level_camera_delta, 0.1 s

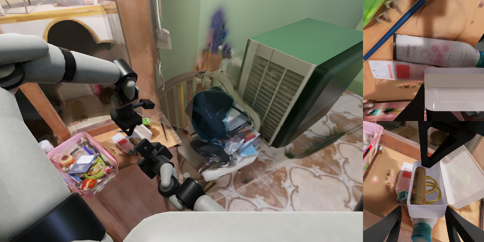R -135 525 365, -65 25 72, 67 -26 70, 51. L -194 503 425, -6 100 -5, 71 1 -71, 2. Base. Camera 581, -1 72 69, 100 1 0

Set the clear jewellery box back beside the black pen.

R502498503501500500479 L500502499499500500498 B500500500
